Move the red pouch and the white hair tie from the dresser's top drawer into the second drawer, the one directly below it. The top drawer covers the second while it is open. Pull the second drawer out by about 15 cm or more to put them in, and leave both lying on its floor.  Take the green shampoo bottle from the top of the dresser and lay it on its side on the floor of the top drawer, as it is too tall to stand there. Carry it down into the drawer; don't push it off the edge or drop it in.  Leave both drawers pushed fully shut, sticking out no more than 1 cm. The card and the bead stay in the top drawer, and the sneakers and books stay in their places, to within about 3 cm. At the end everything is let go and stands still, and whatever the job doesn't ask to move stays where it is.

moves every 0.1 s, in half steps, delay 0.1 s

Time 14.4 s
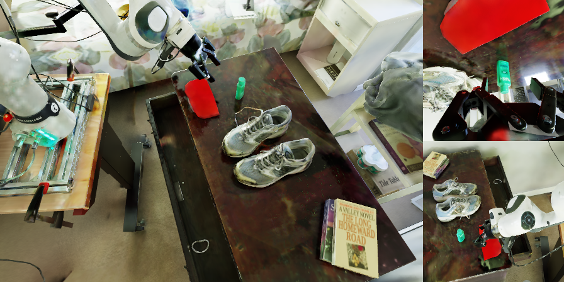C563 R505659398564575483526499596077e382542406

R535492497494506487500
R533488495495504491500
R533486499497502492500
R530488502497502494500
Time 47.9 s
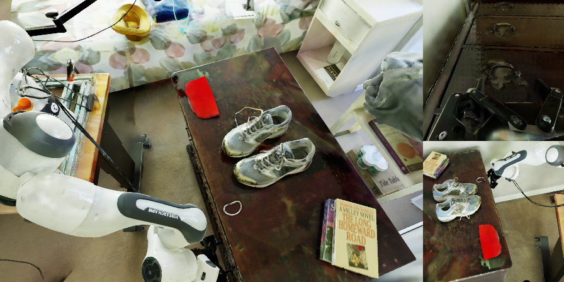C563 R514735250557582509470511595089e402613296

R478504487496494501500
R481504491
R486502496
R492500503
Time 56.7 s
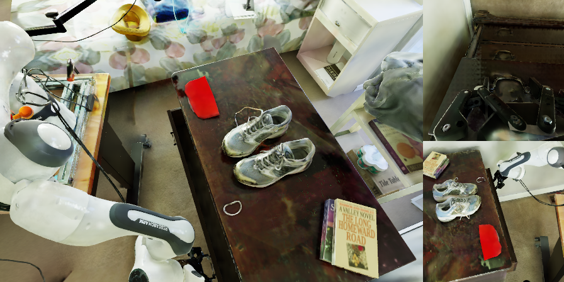C563 R495746241549587508467510594072e398615293

R318502444488504525490
R335502451489504521490e458428472
R351500457490504515490
R370500464490504511490
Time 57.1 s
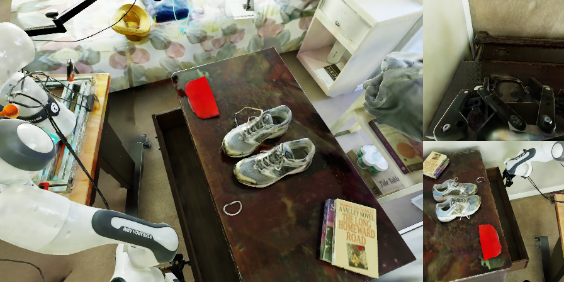C563 R480746236542590506467509594072e394608289

R385500468491502507490
R408500477491502505490
R428500484491502505490
R428496484489502509517
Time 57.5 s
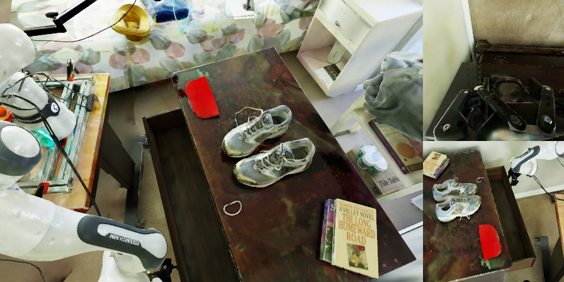C563 R470746232540591505467509594072e390604287

R424490483486504512517
R414486482486504514517
R414478478484504516512
R443468478482502510500
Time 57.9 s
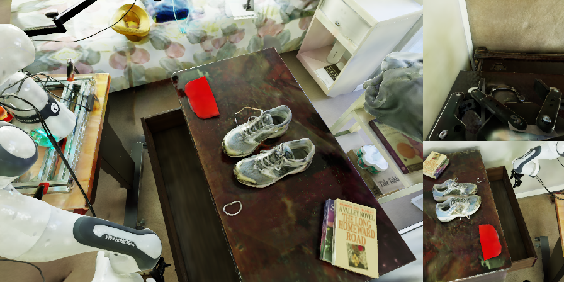C563 R462748232535593504469507595089e389602287

R466464481483500506500
R482468483486498502500
R486474484486498502500
R486476484486500502500
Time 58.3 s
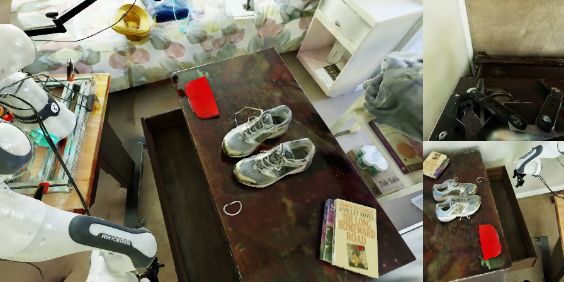C563 R459746231534594503469508595089e388599287

R486478482486500502500
R488480486488500500500
R493484491492500501500
R495490495
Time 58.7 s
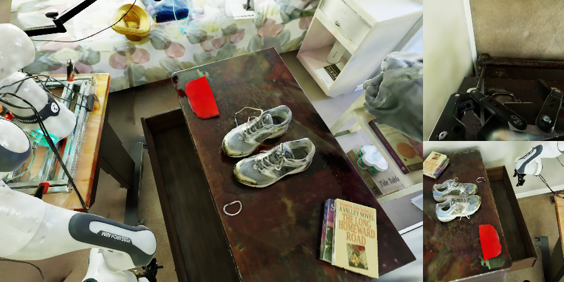C563 R458744230533594499469512594089e389597287

R498498498
hold
R502504498
R502504498
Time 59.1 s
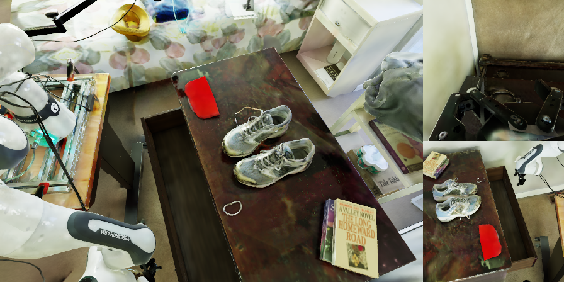C563 R457743230533594498469513594089e389596287

R503504496
R503504496
R503504496
R503504496
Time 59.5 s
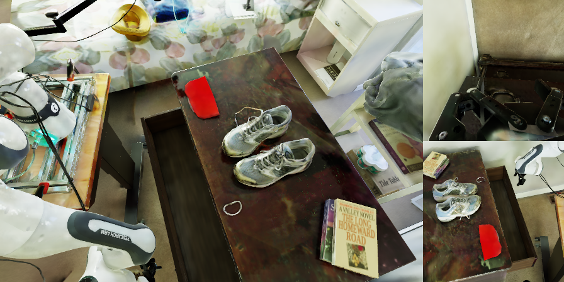C563 R457743230533594498469513594089e389595287

R503504496
R503504496
R496484499497500504500
R490462503493500509500
R481420520490502515500
R474380541489504521500
R468348566490508525500
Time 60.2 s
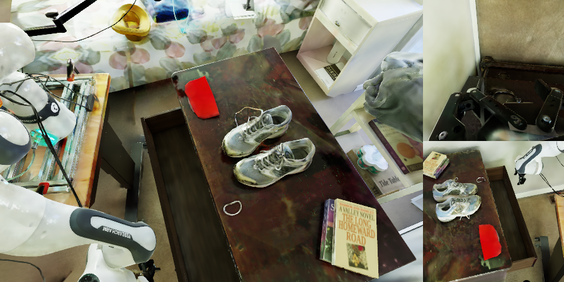C563 R456738229529596493467517593089e393588291

R462328584490510527500
R478322602494510525500
R492324614499510524500
R531338627507508519500
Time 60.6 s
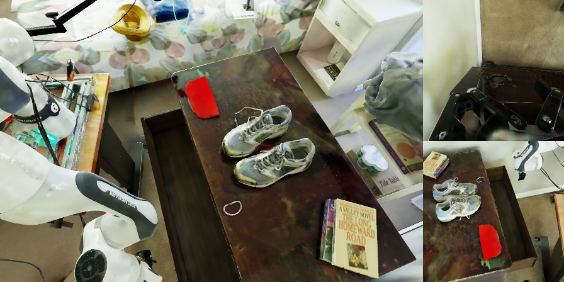C563 R457715237518597487466519592089e401568305

R560352632514508516500
R583364631516506512500
R592374624516506512500
R595380616516506514500
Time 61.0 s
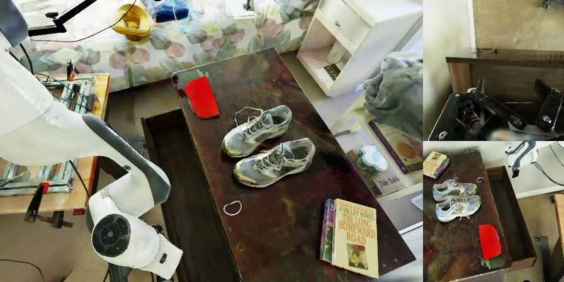C563 R472694255513599492467512594089e405553322

R596382606514504516500
R608390596514504516467
R615398589512504516467
R629430577506498517470
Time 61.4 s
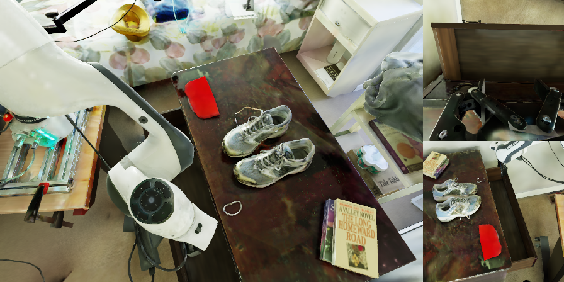C563 R488679271510600500466503594081e406548331

R640460564499490518481
R635504547496486518491
R629540532494488517500
R588568508494494515500
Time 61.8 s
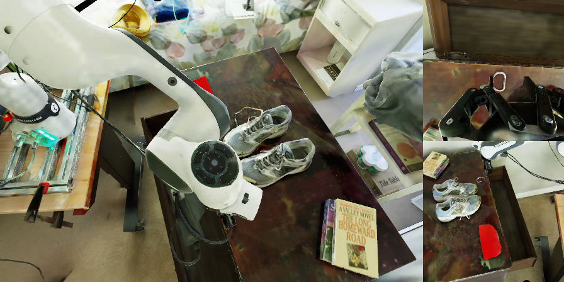C563 R511669285505600503459500591056e412553335

R552578489494498511500
R521560477495502509500
R504536474497504508500
R499512478497504506500
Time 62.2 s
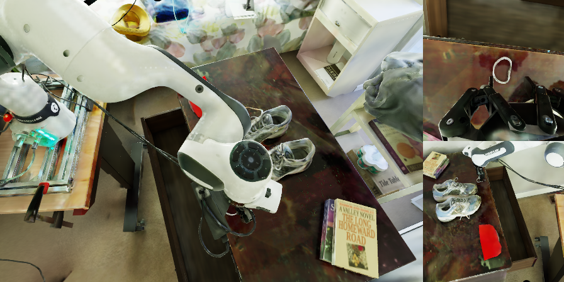C563 R518678287502600502456499590056e419562335

R495502479497506506500
R492500483497504506500
R490502486497504508500
R491506489497504506500
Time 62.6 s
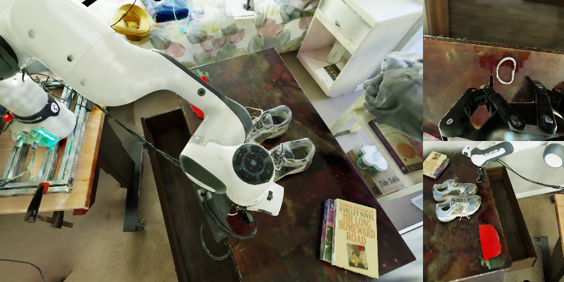C563 R518678285501600501457500590056e420564334

R497506495
R498506498
hold
hold
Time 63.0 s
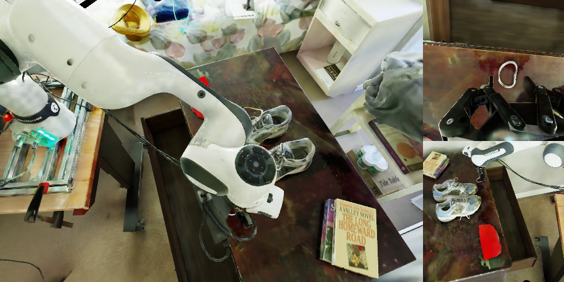C563 R517679284500600500458500591056e420565333

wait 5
R497514504502502500500
R495530505502504500500
R495540507
R497546508502506498500
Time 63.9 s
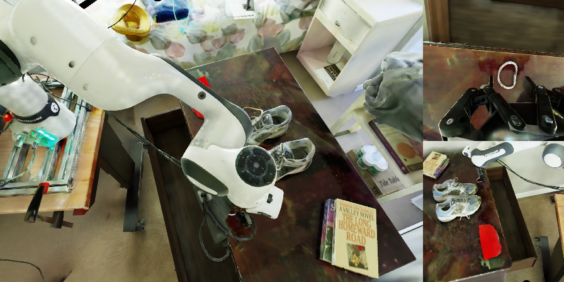C563 R517681284499600500459499591056e420566333

R501540504
R506532501
R506520499
R508510499499502494500
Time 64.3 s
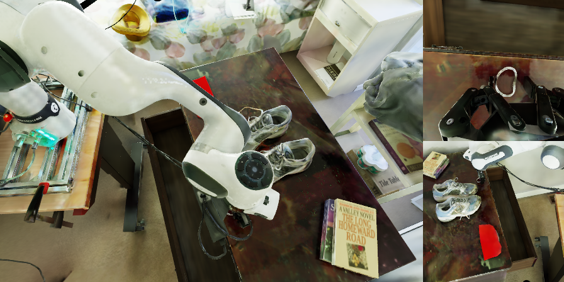C563 R516685285497600501460498592056e421567333

R508510499
R508510499
R506510499499500494460
R506510499501500494460
R504510503501500496460
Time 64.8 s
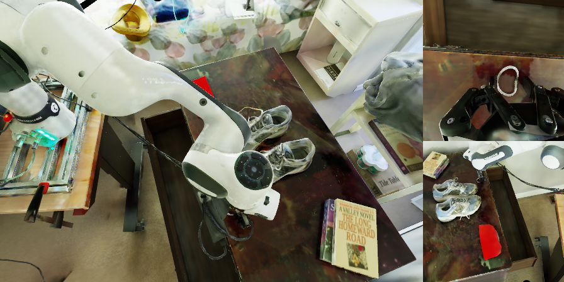C563 R517685284499600500461500592043e421568333

R497514508502500498460
R497516510502500500466
R497516510502500500466
R497516510502500500466
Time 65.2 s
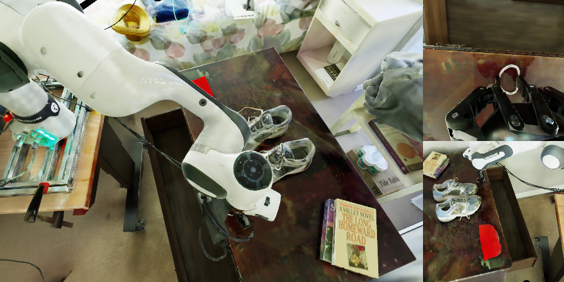C563 R517685284500600500461500592035e421567332

R497516510
R497514510
R497514510
R497516510
R497514510
R497514510
R497516510
R497516510
R497514510
R497514510
R497516510
R495516509
R497514510
R497514510
R495516509
R497514510
R497514510
R495492509
R495468509
R475440509
R452410509
R395422512502504500490
R343446512502508500490
